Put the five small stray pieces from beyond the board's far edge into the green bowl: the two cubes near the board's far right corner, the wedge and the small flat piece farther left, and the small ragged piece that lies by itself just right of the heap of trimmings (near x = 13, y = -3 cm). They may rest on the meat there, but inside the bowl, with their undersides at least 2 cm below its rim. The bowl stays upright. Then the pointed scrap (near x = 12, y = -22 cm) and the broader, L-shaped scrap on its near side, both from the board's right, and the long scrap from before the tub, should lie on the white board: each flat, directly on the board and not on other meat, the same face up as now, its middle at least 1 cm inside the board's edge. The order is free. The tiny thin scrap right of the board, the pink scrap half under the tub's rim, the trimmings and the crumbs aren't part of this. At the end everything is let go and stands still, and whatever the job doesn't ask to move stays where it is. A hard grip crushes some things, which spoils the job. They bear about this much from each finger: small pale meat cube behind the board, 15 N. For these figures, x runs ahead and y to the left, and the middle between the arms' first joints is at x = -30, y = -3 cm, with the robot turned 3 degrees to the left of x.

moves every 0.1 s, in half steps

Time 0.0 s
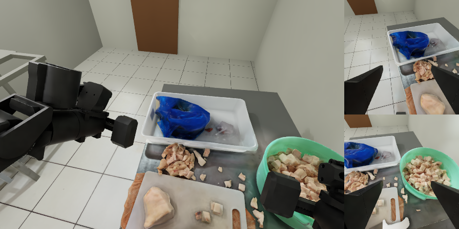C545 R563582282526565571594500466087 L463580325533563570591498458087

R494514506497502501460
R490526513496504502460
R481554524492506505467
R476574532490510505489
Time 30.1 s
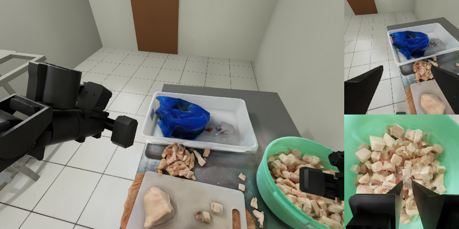C545 R605618293515591539596496471015 L463580325533563570591498458086

R517534499
R502520504
R501504503
hold
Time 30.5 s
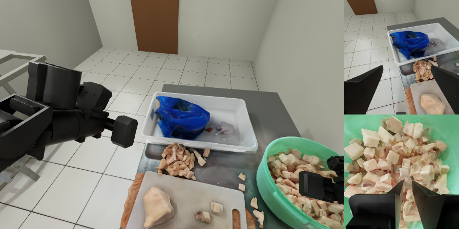C545 R606622294514591539596497472015 L463580325533563570591498458086

hold
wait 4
R500498500500500500523
R500498500500500500523
R497486498501498498513
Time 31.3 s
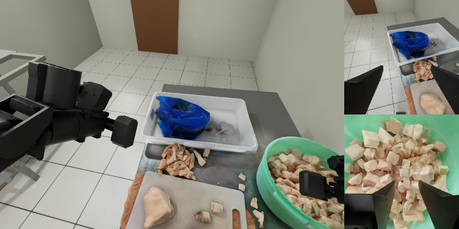C545 R606621294515591540596497472040 L463580325533563570591498458086

R494470494499498497500
R474460496495482490500
R458458500488468481500
R438462502482452472500
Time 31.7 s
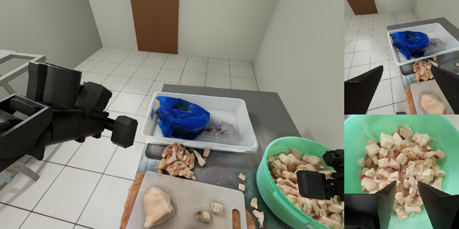C545 R600613293516591538598487488038 L463580325533563570591498458086

R426464502479444469500
R419470502476438467500
R419474502475436468500
R420480505475434468500
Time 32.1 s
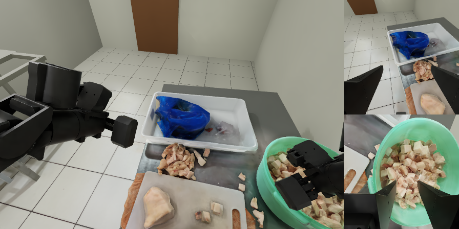C545 R584607294522592532588467534038 L463580325533563570591498458086

R420484508474434470500
R422498509472432469500
R427508509472430469500
R434526511472430469500
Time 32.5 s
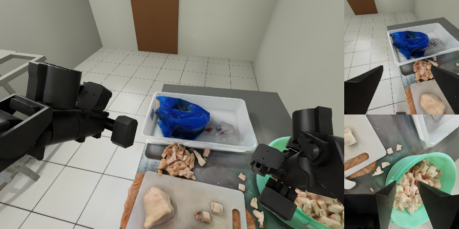C545 R568607296527592527553462576038 L463580325533563570591498458086

R440540515472430469500
R453558516470432468500
R463570518468434469500
R475580518466436472500
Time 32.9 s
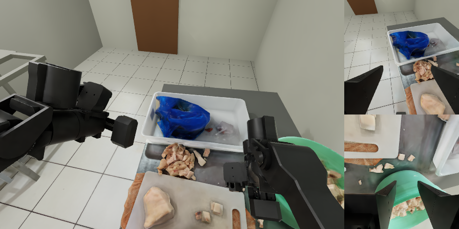C545 R558619299534591523503474596038 L463580325533563570591498458086

R484584518465438474500
R492584516467446477500
R496580514470454480500
R503562511481472489500
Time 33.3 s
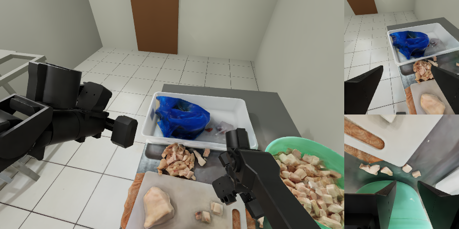C545 R556635302540590518466496594038 L463580325533563570591498458086

R508548510490486494500
R507524504497496498500
R503508499
hold
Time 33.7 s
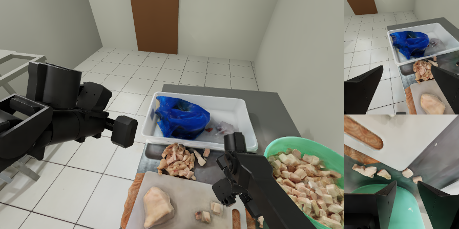C545 R557639303540590517463499593038 L463580325533563570591498458086

hold
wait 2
R503516507498502503500
R506532513496504507500
R511544516496504507500
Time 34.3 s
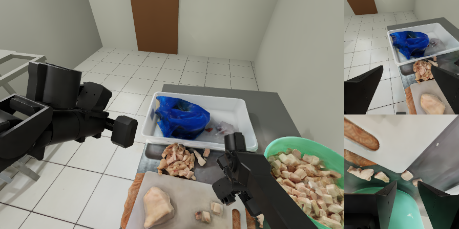C545 R558643304538591515464500593038 L463580325533563570591498458086

R518548516497504505500
R517538510
R512526507
R505512503
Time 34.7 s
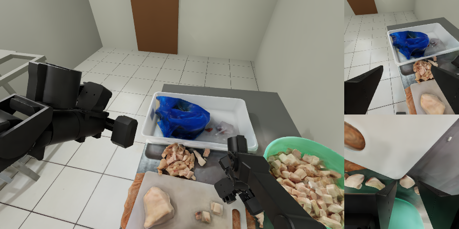C545 R561650306537592513466500594038 L463580325533563570591498458086

R503506499
R500502500
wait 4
R502500501500500500495
R498500499500500500495
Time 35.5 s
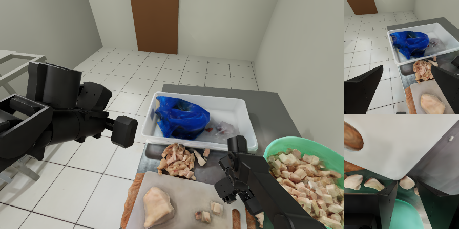C545 R561650306537592513466500594033 L463580325533563570591498458086

R500500500500500500495
R500502500500500500495
R500500500500500500495
R498500499500500500495
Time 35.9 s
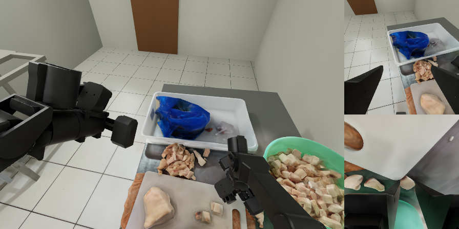C545 R561650306537592513466500594025 L463580325533563570591498458086

R501500498500500500495
R500500500500500500495
R500500500500500500495
R499500502500500500495
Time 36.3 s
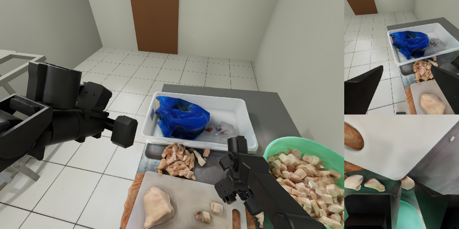C545 R561651306537592513466500594020 L463580325533563570591498458086

R500500500500500500495
R502498501500500500495
R501500498500500500495
R500500500500500500508
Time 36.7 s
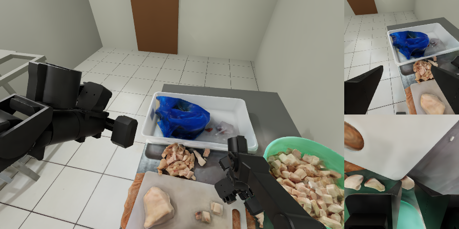C545 R561650306537592513466500594019 L463580325533563570591498458086

hold
hold
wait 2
R490486501
R483470501
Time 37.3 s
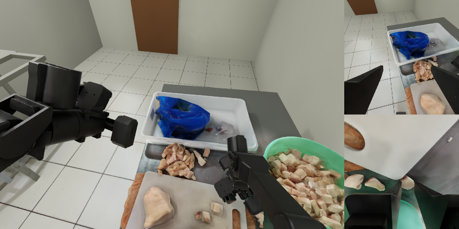C545 R560649306537592513466501594019 L463580325533563570591498458086

R472438499510508499500
R469416493514516499500
R474394484519522500500
R484382481522524499500
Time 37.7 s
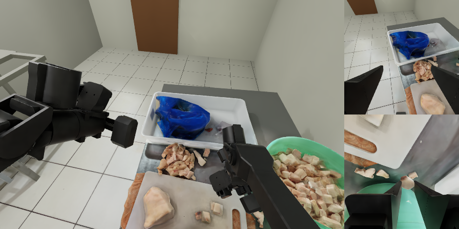C545 R555631305539590518476491597019 L463580325533563570591498458086

R509382482517516499500
R529386487513508498500
R556408489505500496500
R571426492502496497500
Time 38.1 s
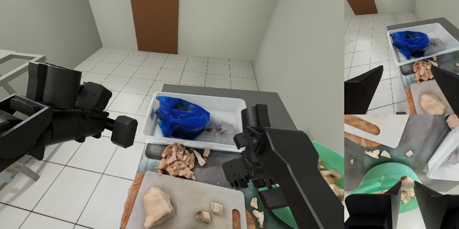C545 R562610303542588523481484597019 L463580325533563570591498458086

R593460494499494495500
R609480494500494496500
R621506494499494495500
R627518496500496496500
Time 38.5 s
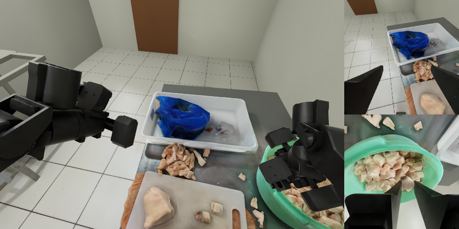C545 R585608301543587524477485596019 L463580325533563570591498458086

R625530499500494496500
R624534501500494496500
R603538500498496496500
R580540500498496499500
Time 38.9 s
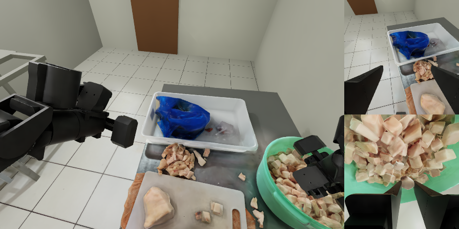C545 R608615301544586525474486595019 L463580325533563570591498458086

R544538501
R520538503
R503522502
R502508501
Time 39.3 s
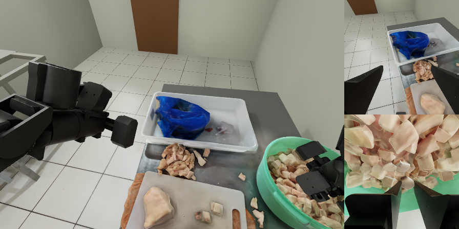C545 R612621302544586526472486595019 L463580325533563570591498458086

R500500500
hold
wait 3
R500500500500500500519
R500498500500500500519
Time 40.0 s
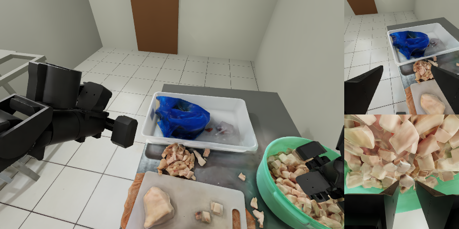C545 R612621301544586526472486595035 L463580325533563570591498458086

R493484500500500500510
R490470496
R466460502502508501500
R444458508502514504500
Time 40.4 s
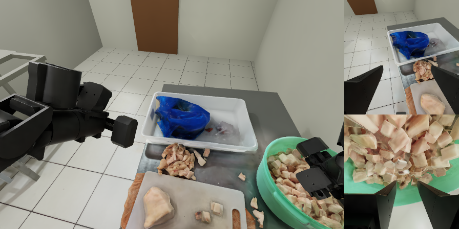C545 R607615302544586524476485596037 L463580325533563570591498458086

R410460513503522507500
R393460514505528508500
R384466518506532509500
R381468521505534510500
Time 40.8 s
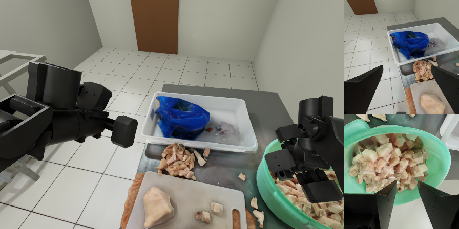C545 R585608305543588519495482598037 L463580325533563570591498458086

R386484522505536510500
R389502524505536510500
R410530525505534510500
R427550523504532512500
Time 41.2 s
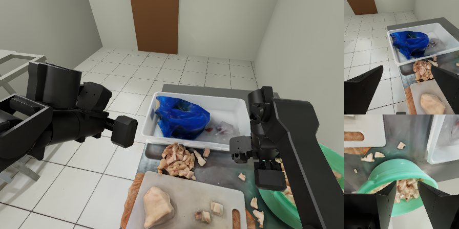C545 R565610310541591511521479596037 L463580325533563570591498458086

R455580524504532512500
R473602525506532513500
R495610520505528510500
R504606512504524509500
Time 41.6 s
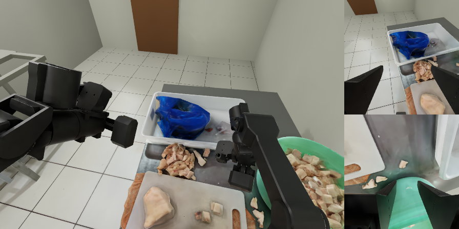C545 R560629314536593506542479588037 L463580325533563570591498458086

R510578506501514505500
R511554505501508503500
R508524502
R502508501
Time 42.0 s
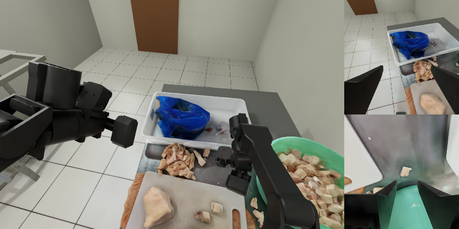C545 R562639314534594504547479586037 L463580325533563570591498458086

hold
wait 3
R506514501
R512532503
R514544504
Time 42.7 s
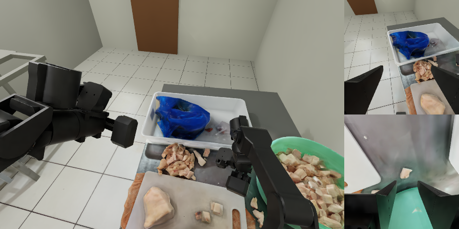C545 R563643315534594504547479586037 L463580325533563570591498458086

R517550503
R512538503
R508528502
R503512502
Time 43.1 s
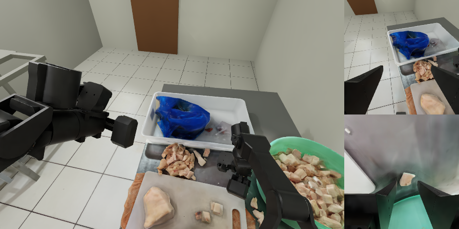C545 R566649315534594504547479586037 L463580325533563570591498458086

R502506501
hold
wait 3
R500500500500500500495
R500500500500500500495
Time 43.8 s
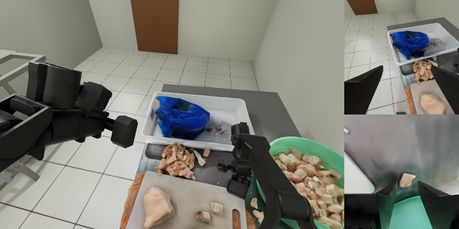C545 R566650315534594504547479586032 L463580325533563570591498458086

R500500500500500500495
R500500500500500500495
R498500499500500500495
R500498500500500500495
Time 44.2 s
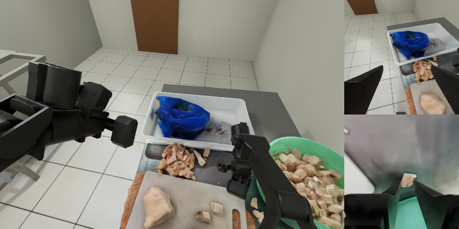C545 R566650315534594504547479586024 L463580325533563570591498458086

R501502498500500500495
R500500500500500500495
R500498500500500500495
R500500500500500500495
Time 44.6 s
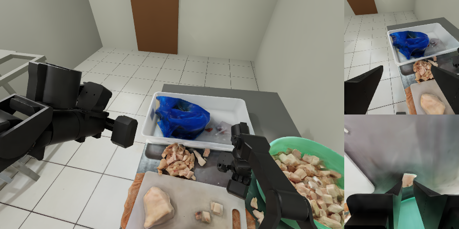C545 R566650315534594504547479586017 L463580325533563570591498458086

R500500500500500500495
R500502500500500500495
R499498502500500500495
R500500500500500500495
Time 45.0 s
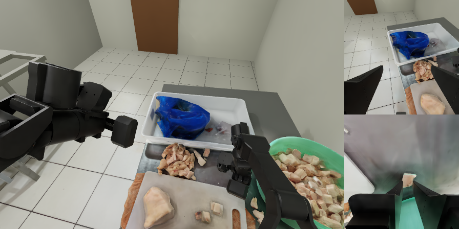C545 R566650315534594504547479586015 L463580325533563570591498458086

R500498500500500500509
hold
hold
hold
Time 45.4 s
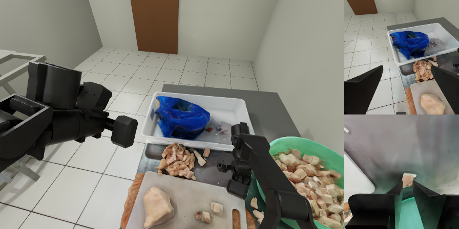C545 R566650315534594504547479586015 L463580325533563570591498458086

hold
R496484502
R492468502500498500500
R484436507502488497500
R479414511502478492500
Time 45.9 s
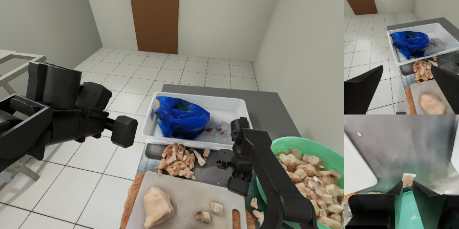C545 R564641316535594506542478588015 L463580325533563570591498458086

R480390514503470488500
R482384510499464486500
R497382505499462486500
R513384501500462484500
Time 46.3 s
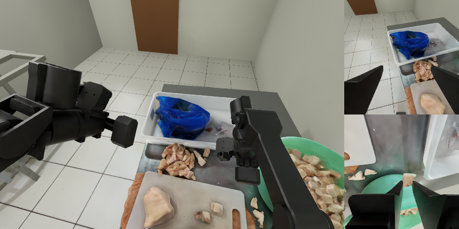C545 R561618318540590517517475595015 L463580325533563570591498458086

R539408493499464486500
R556428489497466486500
R583458483493468484500
R600478479492468483500
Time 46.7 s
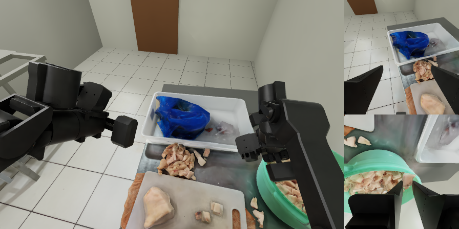C545 R574606316544586525491477597015 L463580325533563570591498458086

R611504476490468482500
R614520474489468484500
R615530477489470484500
R614532478489472484500
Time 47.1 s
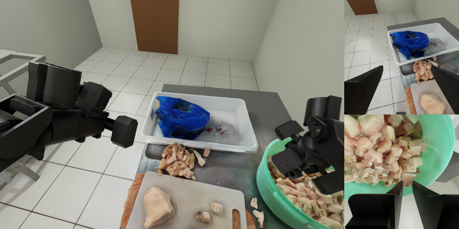C545 R598610311548583529468486594015 L463580325533563570591498458086

R593536482492478486500
R573540484495482490500
R542540493496488495500
R522536499
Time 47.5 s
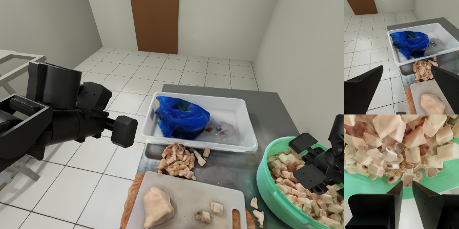C545 R611617309549581531457491590015 L463580325533563570591498458086

R504522500
R500506500
R500500500
hold
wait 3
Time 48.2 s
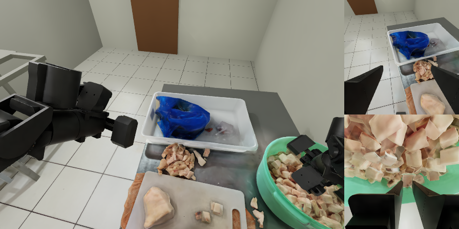C545 R611619309549581532457491590015 L463580325533563570591498458086

R500500500500500500536
R500500500500500500536
R495486497500500500523
R490470494
